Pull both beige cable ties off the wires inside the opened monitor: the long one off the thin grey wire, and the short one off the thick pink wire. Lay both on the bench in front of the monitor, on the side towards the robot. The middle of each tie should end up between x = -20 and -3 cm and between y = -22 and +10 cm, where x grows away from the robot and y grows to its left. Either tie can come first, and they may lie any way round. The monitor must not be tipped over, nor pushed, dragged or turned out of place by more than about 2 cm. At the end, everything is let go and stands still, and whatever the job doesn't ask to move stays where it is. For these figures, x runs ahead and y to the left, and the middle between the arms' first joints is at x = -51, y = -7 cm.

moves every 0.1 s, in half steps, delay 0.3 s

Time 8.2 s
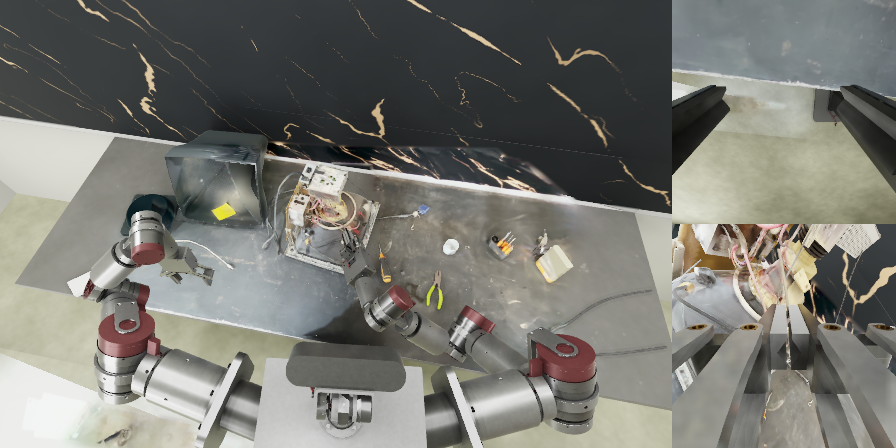C559 R511759398483539590565435540002e582752307 L392769359500600498600500493082e351721337

hold
R502510500498500498499e502502500
R506536496490496493499e508504497
R511572487481490485499e514508493
R517604477473488482499e519514489
R520624465467484480499e521514485
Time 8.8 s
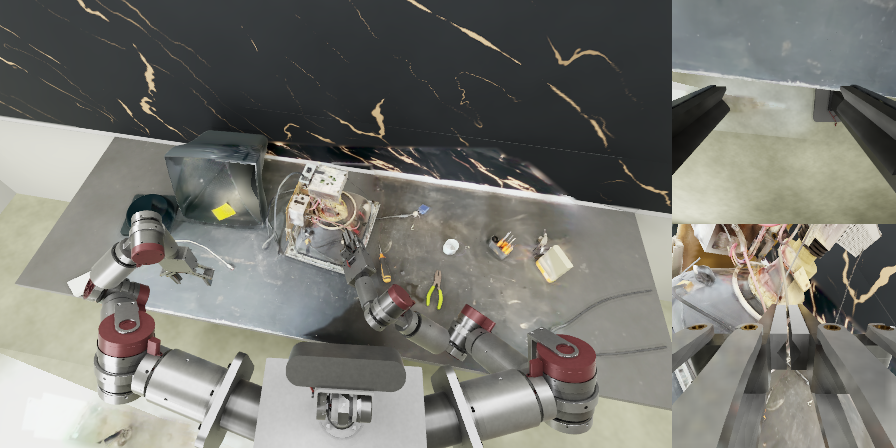C559 R511760398483541590563435542002e582752308 L392769359500600498600500493082e351721337

R523634450461478481499e525516482
R524636438459474483499e529518480
R521630428459472487499e529516480
R517618421461470490499e529516480
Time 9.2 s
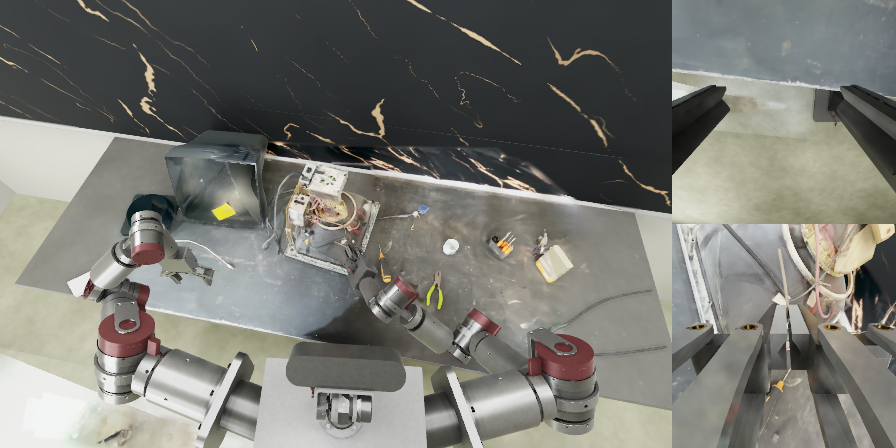C559 R514786391480564574544439565002e587755305 L392769359500600498600500493082e351721337

R515598419464472496499e529514480
R513580423468474500499e527512480
R510562431474476504499e525510482
R506544443478482505499e521508485
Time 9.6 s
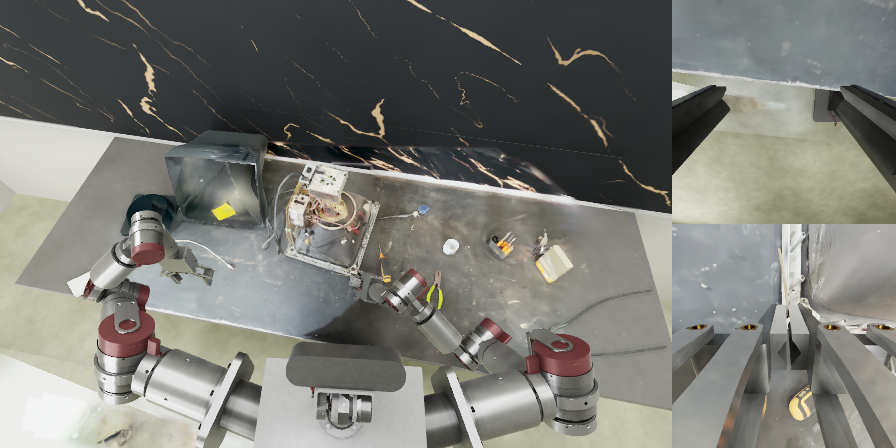C559 R517809378473582550524455586002e592758302 L392769359500600498600500493082e351721337

R503530460484486505499e513506489
R501516478492492505499e509504491
R501506490e506502496
R502502496
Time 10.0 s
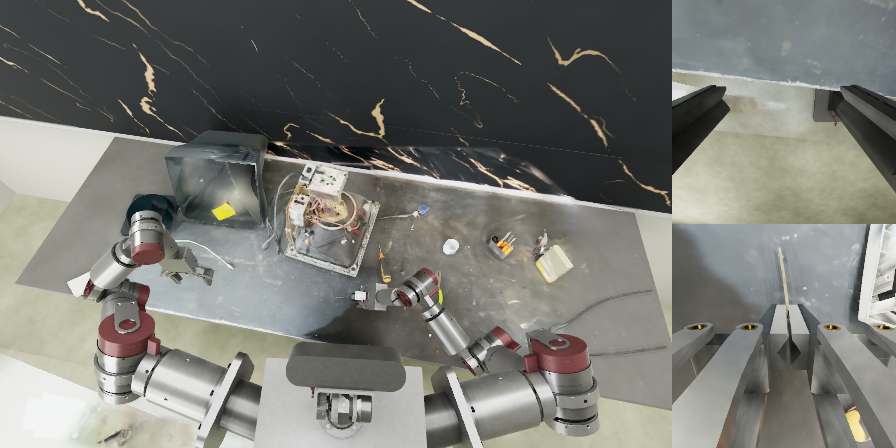C559 R519821364464589528507472596002e597760298 L392769359500600498600500493082e351721337

hold
hold
hold
R500500500500500500517
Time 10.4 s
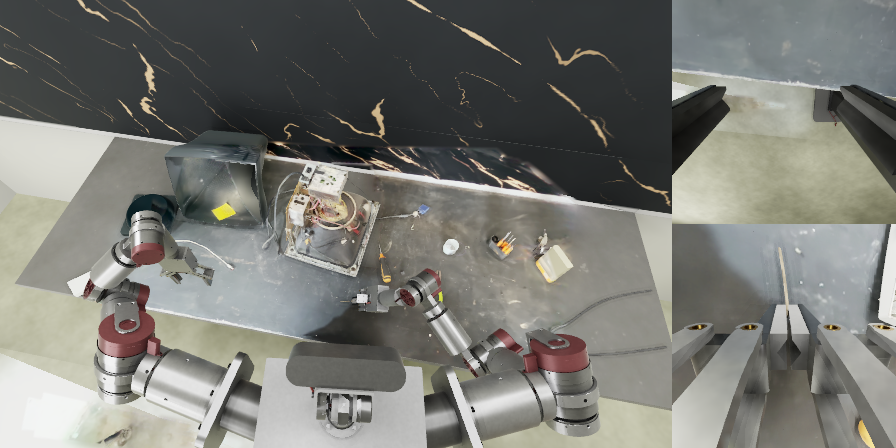C559 R519822363463589527507474596002e598760298 L392769359500600498600500493082e351721337

R500500500500500500517
R500500500500500500513
hold
hold
hold
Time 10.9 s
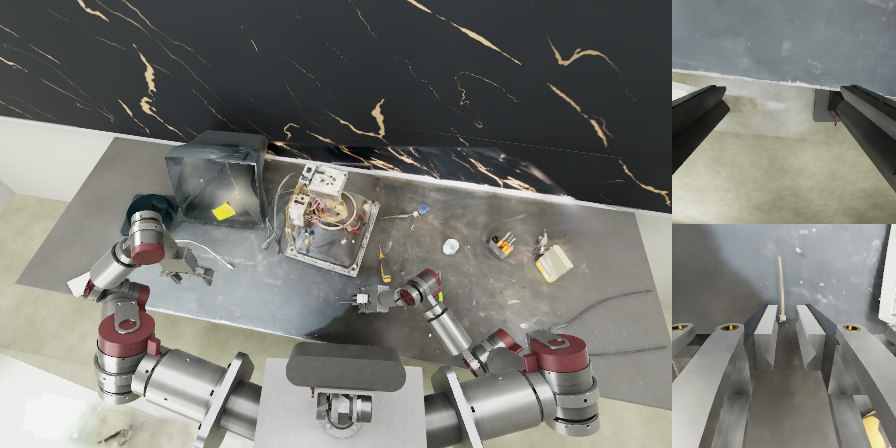C559 R519822363463589527507474596016e598760298 L392769359500600498600500493082e351721337

hold
R500482500
R500464500
R501450510512492493492
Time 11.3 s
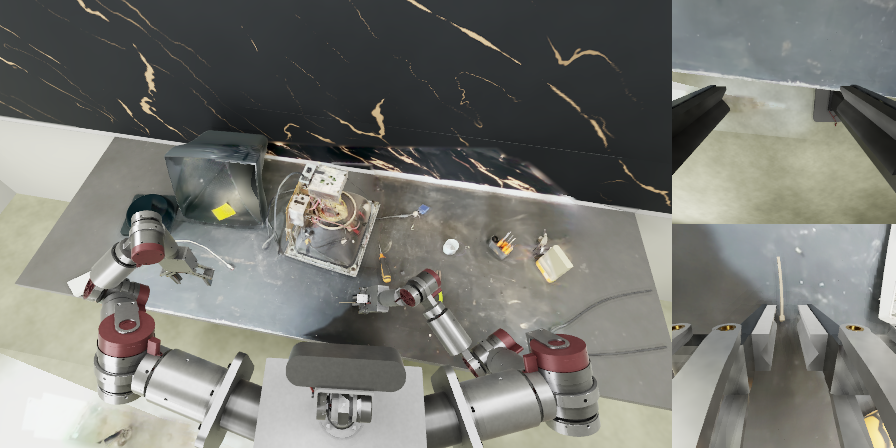C559 R519822363463589527507474596018e598760298 L392769359500600498600500493082e351721337

R499440518523484484492
R498440528525480482495
R496442536525480482500
R499444542527482484500
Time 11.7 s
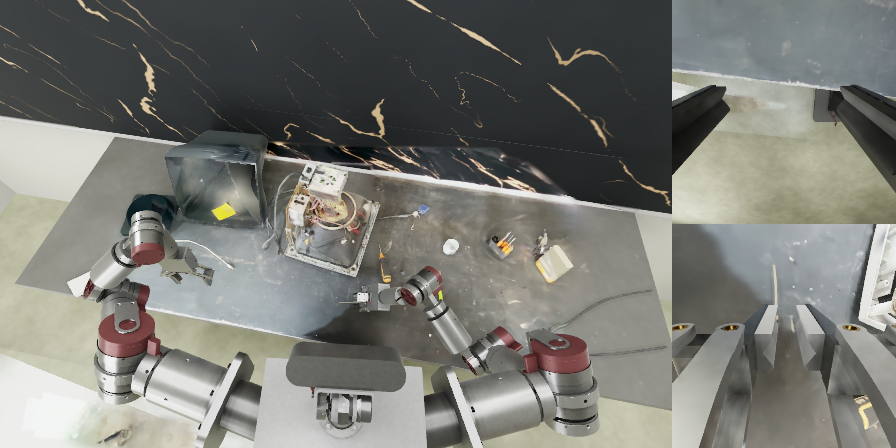C559 R520815363465589530502469595013e597759300 L392769359500600498600500493082e351721337

R499446546527480484500
R499450548527480482500
R499450550527482484500
R497452552527482484500
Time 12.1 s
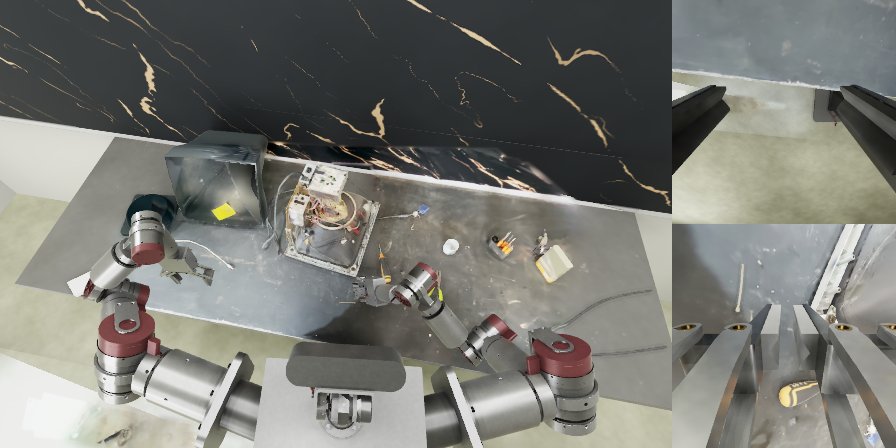C559 R519802371472586543481451585010e594756307 L392769359500600498600500493082e351721337

R499454552527482482500
R499456552525482482500
R500456554525482484500
R500456556527480484500
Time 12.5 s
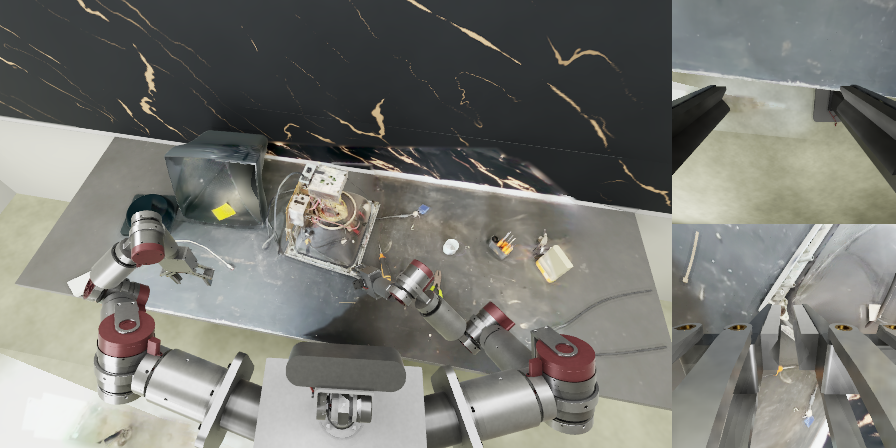C559 R519793380475580554465440572010e594753313 L392769359500600498600500493082e351721337

R502458556527480482500
R502458556527482482500
R500458556527482484500
R500458554525482484500
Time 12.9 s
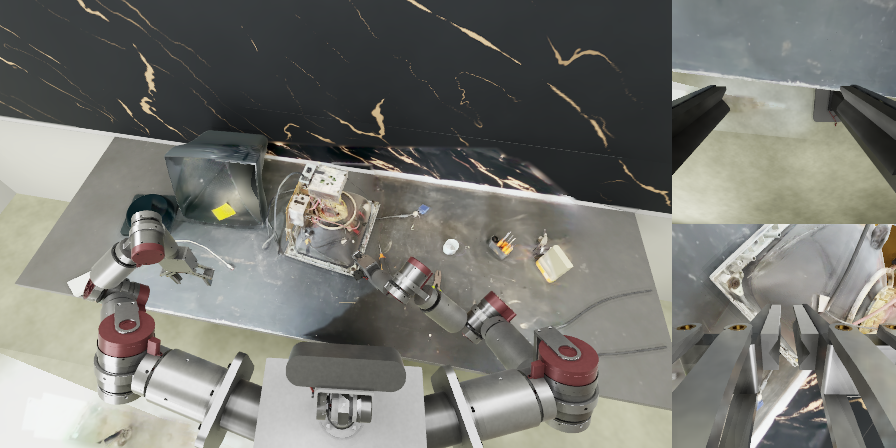C559 R519783393476570567445434550010e596749320 L392769359500600498600500493082e351721337

R502460556525482484500e515494509
R501466548523486486500e512500501
R502474538517490489500
R500480528513490491500
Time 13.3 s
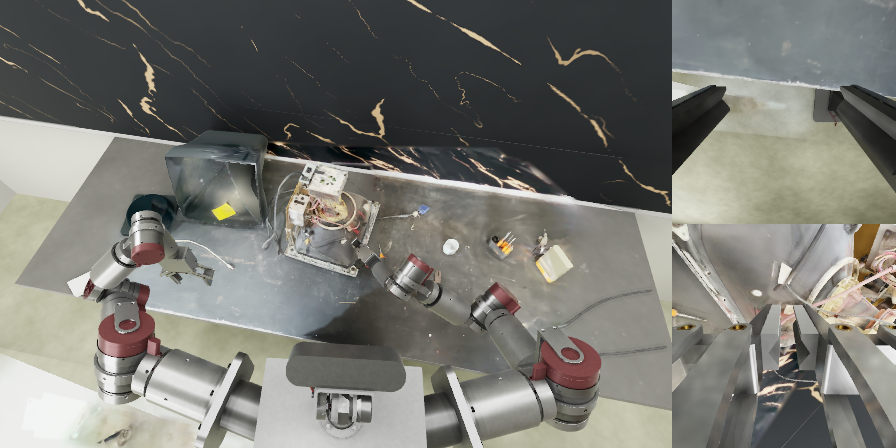C559 R518775403474560575432433530010e599746324 L392769359500600498600500493082e351721337

R500484524512492493500
R501492512506496496500e499506492
R502496504e495510488
hold
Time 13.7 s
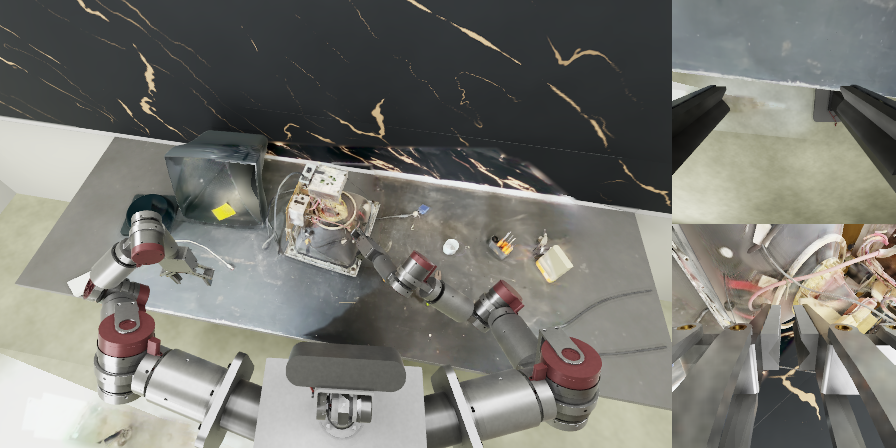C559 R518770411472552580424436515010e601746325 L392769359500600498600500493082e351721337

hold
hold
hold
R493510510e496498500
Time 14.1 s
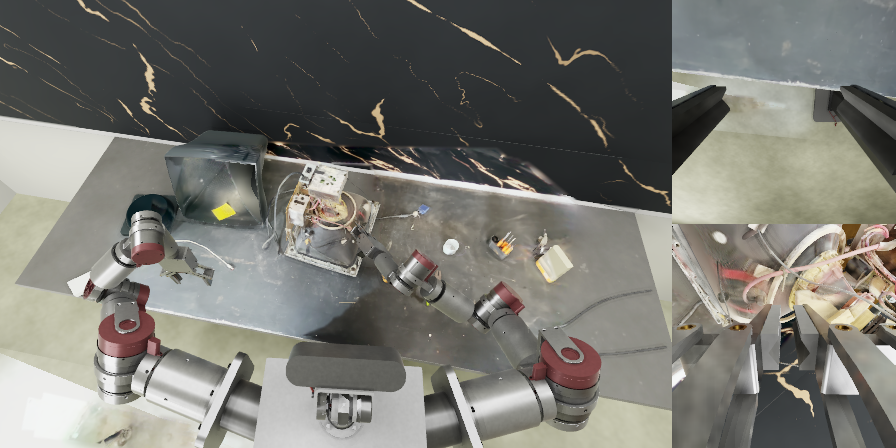C559 R519769412472552581424437514010e601746325 L392769359500600498600500493082e351721337

R480532533e488496503
R475546548e482494503
R480536537e486494503
R491516515e496498502
R496502502
hold
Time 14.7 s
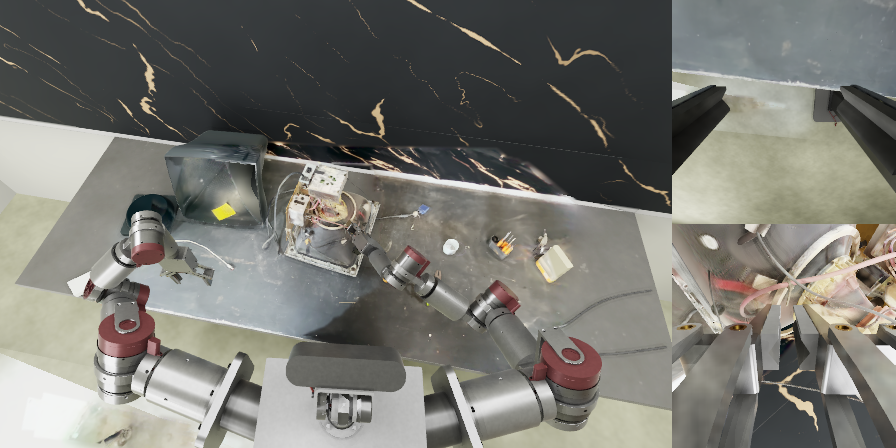C559 R515778419472553580424437515010e599745325 L392769359500600498600500493082e351721337

hold
hold
hold
R496502504e500498502
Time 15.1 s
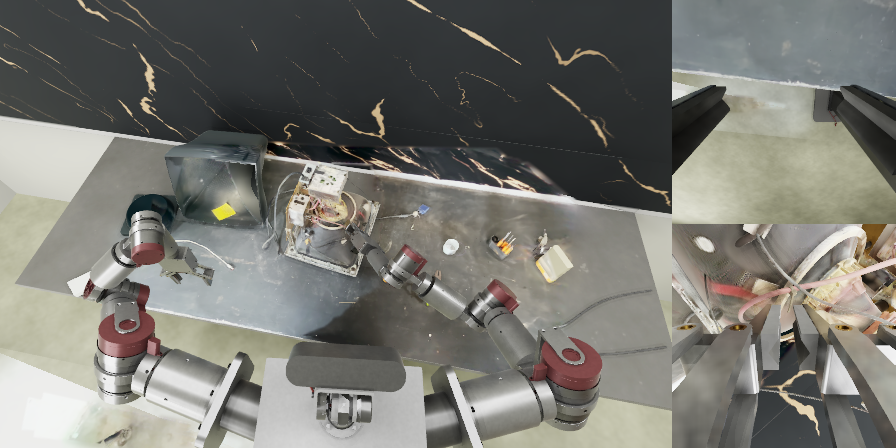C559 R515778419472552580424437515010e598745325 L392769359500600498600500493082e351721337

R489508513500498500500e494496504
R487510515e492494503
R492504507e494498502
hold
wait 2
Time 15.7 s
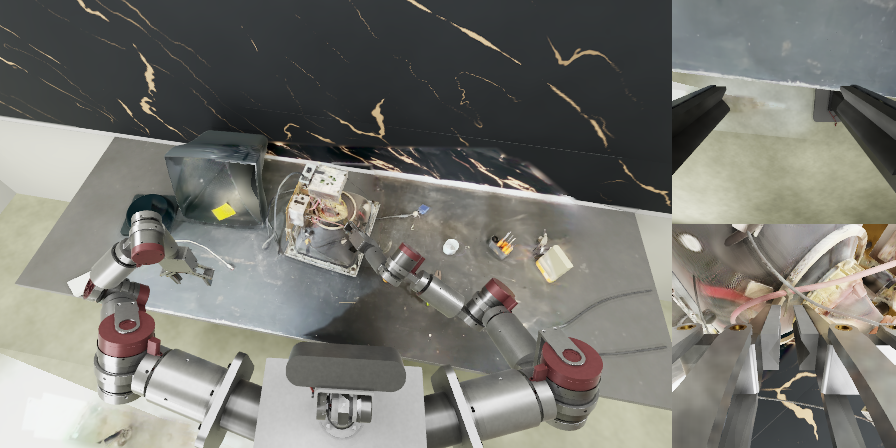C559 R513779421471552580424437514010e597744326 L392769359500600498600500493082e351721337

hold
R500500500500500500490
R500500500500500500490
hold
hold
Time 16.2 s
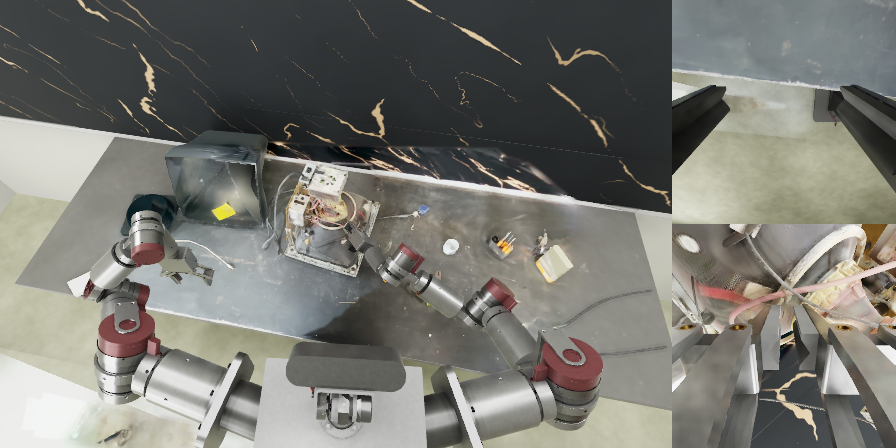C559 R513779421471552580424437514006e597744326 L392769359500600498600500493082e351721337

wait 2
R500496500
R500492502
R500490502
R500488502e491508489
R506488498e495512484
R509492491
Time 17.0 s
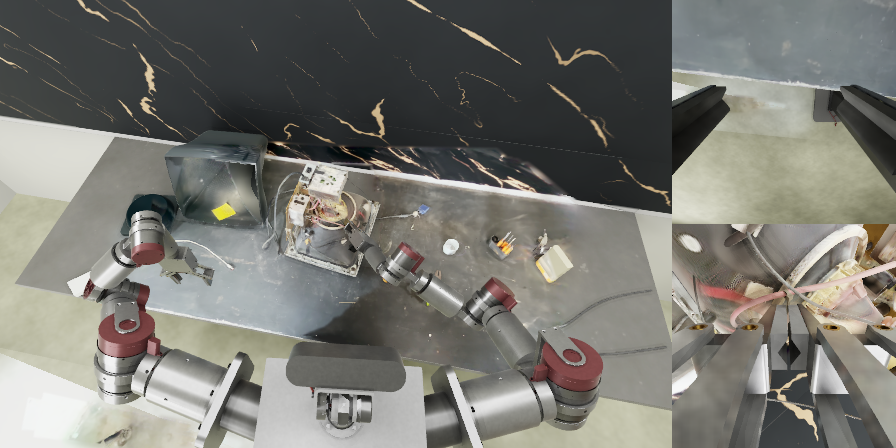C559 R513779421472553580423437514002e596744326 L392769359500600498600500493082e351721337

R514492493
R516488495
R528476474
R541462455e525524476
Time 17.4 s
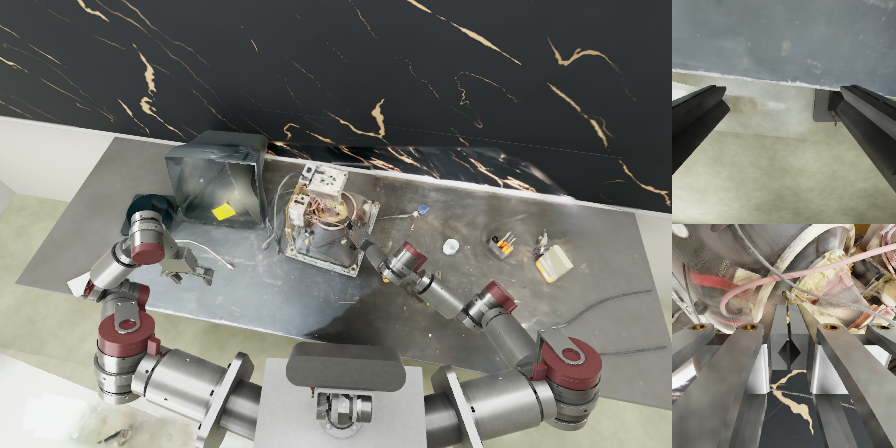C559 R513775421471551581424437513002e596745324 L392769359500600498600500493082e351721337

R528478472e513518479
R509502491
R502504498
hold
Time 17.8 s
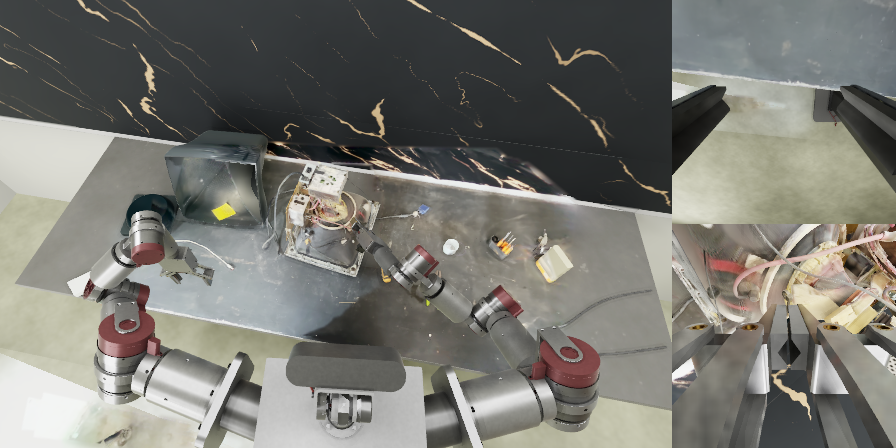C559 R518768416471551581424437513002e600747323 L392769359500600498600500493082e351721337

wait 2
R511540477490500495499e505508492
R532632412467496482499e514524469
R559716330444492470499e522542442
R579738272434490464499e527548428
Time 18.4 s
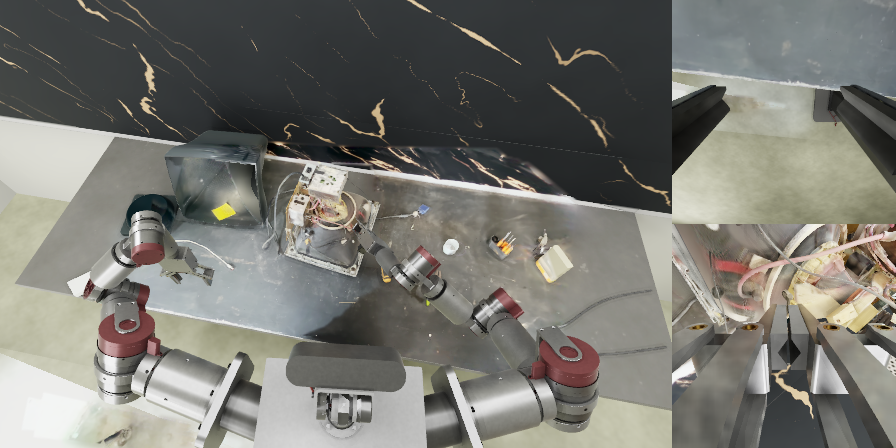C559 R519770414471553580423437514002e600749321 L392769359500600498600500493082e351721337

R579698268438488468499e526542430
R555620334459490479499e517526451
R525548428481496491499e507510478
R505510486
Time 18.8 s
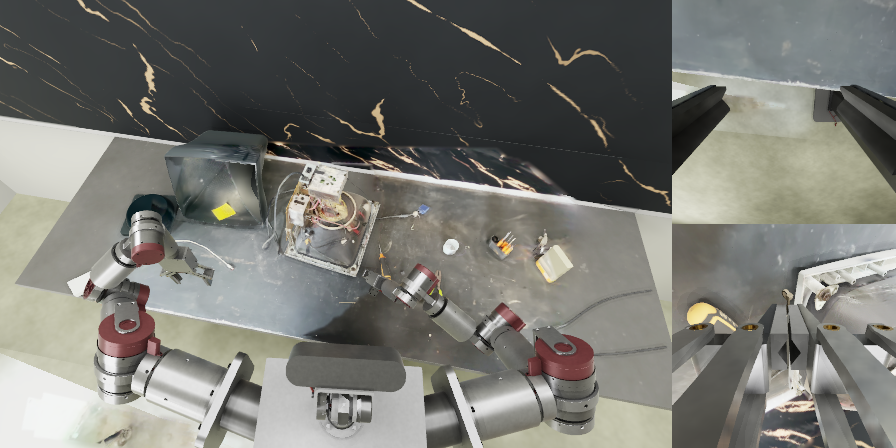C559 R533812378483584551411465529002e604756311 L392769359500600498600500493082e351721337

hold
hold
hold
R500500500500500500517
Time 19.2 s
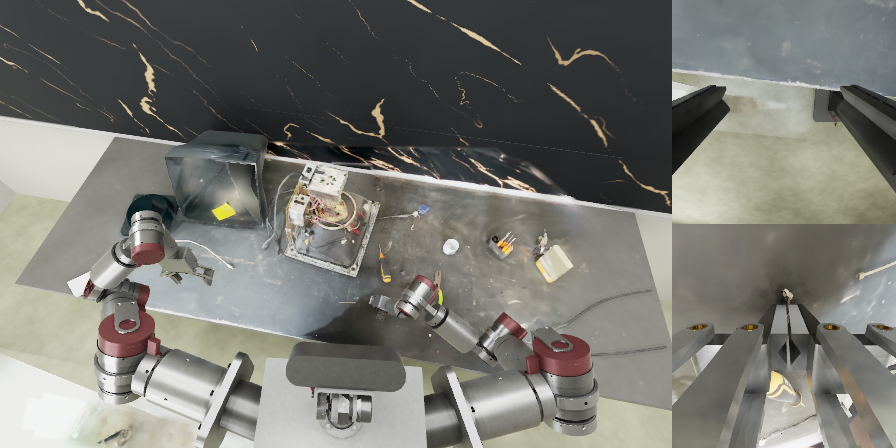C559 R538823362487592538408475530002e606759305 L392769359500600498600500493082e351721337

R500500500500500500517
R500500500500500500513
hold
hold
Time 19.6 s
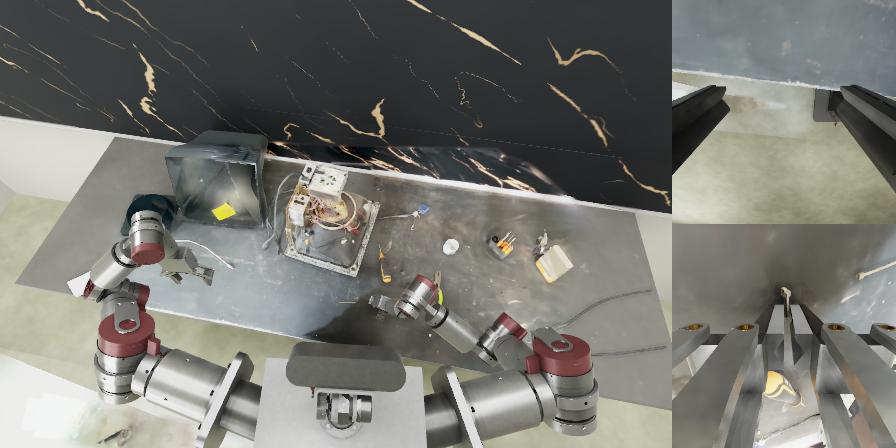C559 R538823362487592538408475530010e606759306 L392769359500600498600500493082e351721337

hold
hold
R500482500500500500523
R500464500500500500523
R508442501502500500513
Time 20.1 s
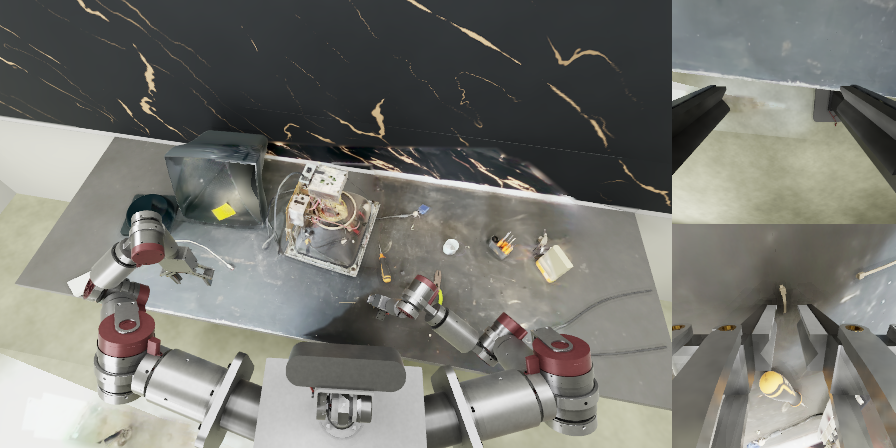C559 R538823362487592538408475530017e606759306 L392769359500600498600500493082e351721337

R518426501
R524420500
R524418500
R522420503
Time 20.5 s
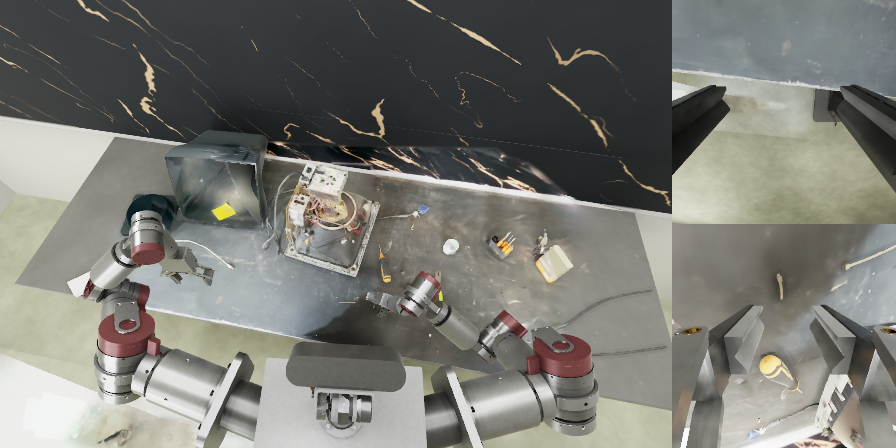C559 R539814362488592538408475530039e605757308 L392769359500600498600500493082e351721337

R522420503
R512452503
R502486504
hold
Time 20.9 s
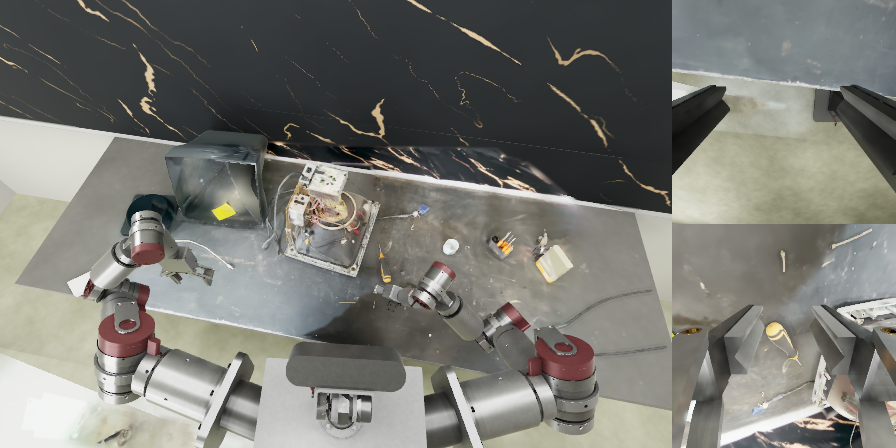C559 R544797362488592538408475530039e605754314 L392769359500600498600500493082e351721337

hold
hold
hold
hold
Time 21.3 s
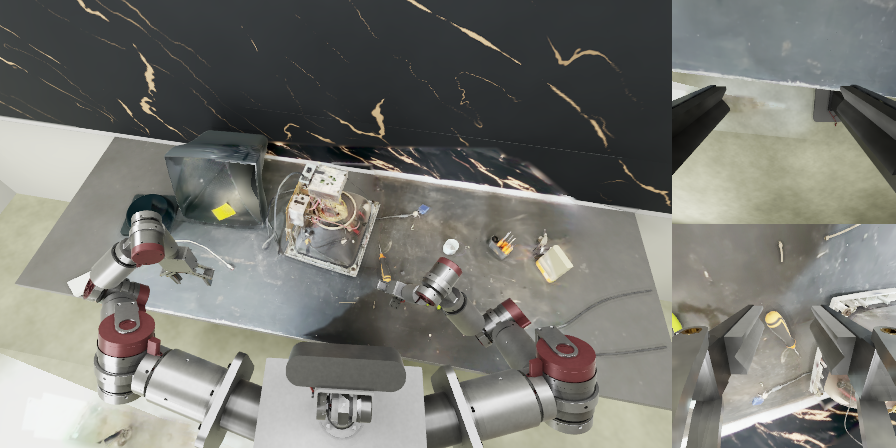C559 R545792362487591539408474530039e604752317 L392769359500600498600500493082e351721337

hold
hold
hold
hold
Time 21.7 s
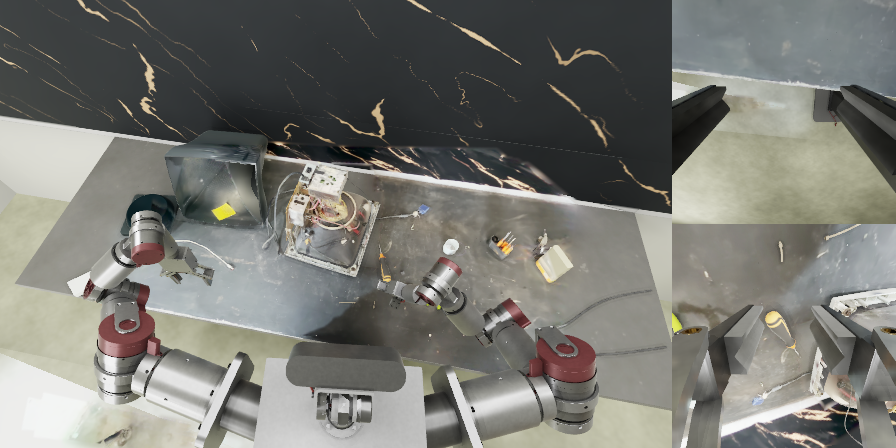C559 R545792362487591539408474530039e604752317 L392769359500600498600500493082e351721337

hold
hold
hold
hold
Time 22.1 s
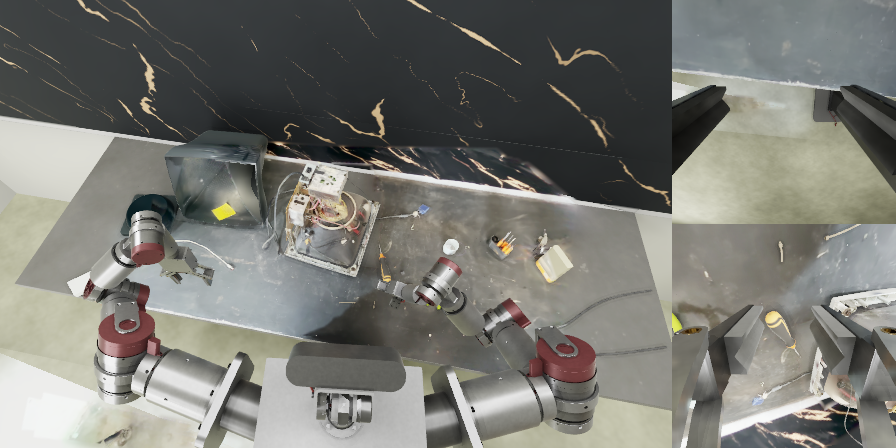C559 R545792362487591539408474530039e604752317 L392769359500600498600500493082e351721337

done
